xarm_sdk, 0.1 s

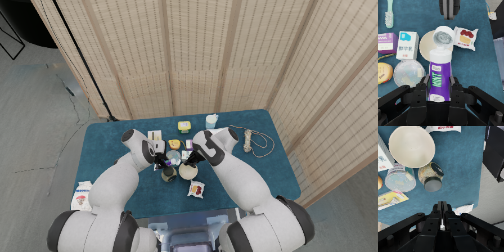R 385 -2 244, -4 63 -77, -96 20 22, 2. L 401 113 216, 2 -42 -91, -100 2 -3, 27. Camera -85 -2 1257, 57 -1 -82, -2 -100 0
right.set_servo_cartesian([384.6, -2.0, 244.3, 164.5, 36.6, -111.4])
right.set_gripper_position(16)
left.set_servo_cartesian([401.0, 112.9, 215.8, -178.0, -25.0, -91.8])
left.set_gripper_position(272)

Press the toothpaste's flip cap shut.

right.set_servo_cartesian([386.1, 14.3, 236.4, 164.6, 36.5, -111.2])
right.set_gripper_position(4)
left.set_servo_cartesian([400.9, 113.0, 215.7, -178.0, -25.1, -91.8])
left.set_gripper_position(0)
